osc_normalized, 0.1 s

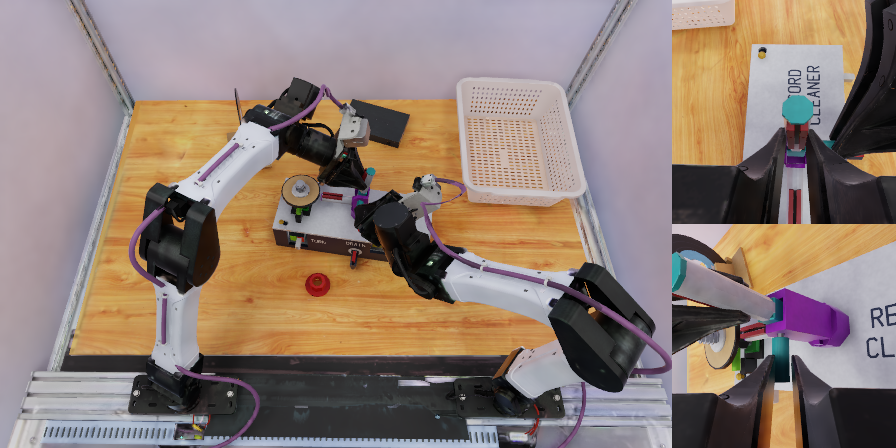R 327 -33 166, 91 21 -36, -12 -70 -70, 12. L 368 -30 206, -15 -90 -42, -99 16 2, 16. Camera -171 17 974, 50 1 -87, 1 -100 0

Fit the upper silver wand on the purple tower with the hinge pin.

[0.000, 0.000, 0.000, 0.000, 0.000, 0.000, 1.00, 0.003, -0.002, 0.001, -0.002, -0.005, 0.000, 1.00]
